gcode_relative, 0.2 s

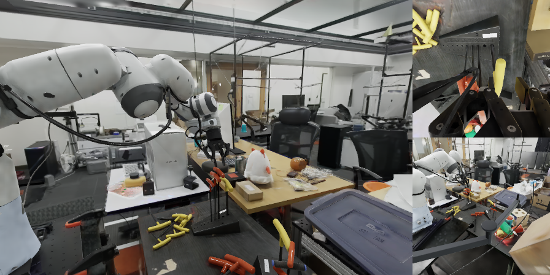R 717 114 263, -8 -41 -91, 94 -34 7, 36. Camera 162 -579 570, 56 81 -20, 82 -57 -2

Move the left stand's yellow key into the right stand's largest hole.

G91 G1 X-1.3 Y-3.6 Z-18.5 A0.1 B0.8 C0.1 S35.8
